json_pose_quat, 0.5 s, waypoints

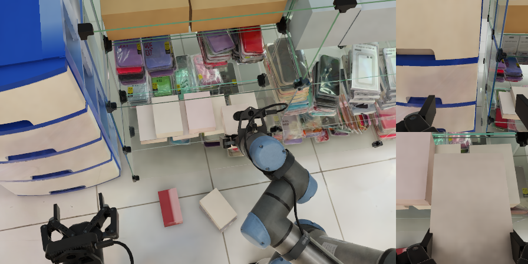R 415 -244 428, 51 -1 -86, -1 -100 0, 79. L 217 184 699, 94 10 -33, 10 -99 0, 88. Camera -3 -5 1527, 38 -10 -92, -16 -99 4
{"right": {"position": [0.415, -0.244, 0.428], "rotation": [0.002, 0.964, -0.004, 0.265], "gripper": 0.079}, "left": {"position": [0.217, 0.184, 0.699], "rotation": [0.030, -0.814, -0.041, -0.579], "gripper": 0.088}}

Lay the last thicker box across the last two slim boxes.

{"right": {"position": [0.455, -0.243, 0.409], "rotation": [0.003, 0.965, -0.003, 0.263], "gripper": 0.069}}
